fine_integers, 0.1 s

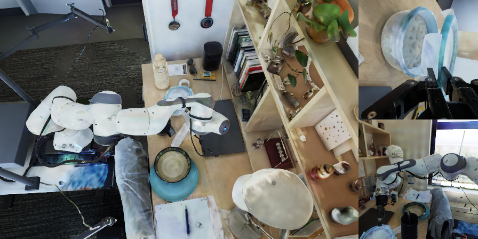R 632 96 155, -41 70 -58, -30 50 82, 15. Camera 543 -564 1273, 3 46 -89, 100 -7 0
63165,9629,15533,6870,-25051,-12952,1524

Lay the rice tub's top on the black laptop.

67126,7098,18497,3938,-27208,-12480,0
